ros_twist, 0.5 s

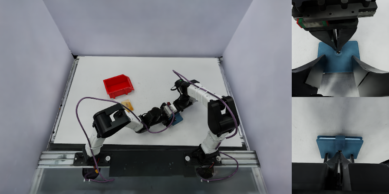R 268 -180 42, -1 -3 -100, -85 -53 2, 3. L 250 -153 33, 45 -84 -31, -88 -48 0, 59. Camera -164 9 946, 51 0 -86, 0 -100 0

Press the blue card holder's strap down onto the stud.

right_twist: {linear: {x: -0.001, y: 0.000, z: -0.002}, angular: {x: 0.01, y: 0.00, z: 0.00}}
right_gripper: {position: 0.002}
left_twist: {linear: {x: 0.000, y: 0.000, z: 0.000}, angular: {x: 0.00, y: 0.00, z: 0.00}}
left_gripper: {position: 0.060}
